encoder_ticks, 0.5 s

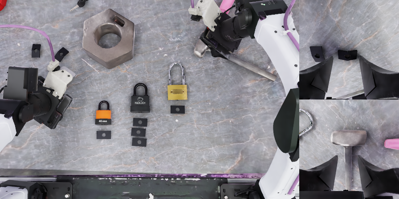R joints 8 124 97 -52 -22 -53, 427 -199 49, 11 40 -91, 90 -43 -8, 48. L joints -5 83 38 -29 7 28, 238 277 18, 25 -16 -96, -57 -82 -1, 59. Camera 142 -6 851, 15 0 -99, 1 -100 0
2143,3463,3146,1459,1797,1450,48,1990,2991,2477,1717,2131,2372,59

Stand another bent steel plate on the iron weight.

2143,3463,3146,1459,1797,1450,48,1988,2993,2477,1734,2153,2372,60
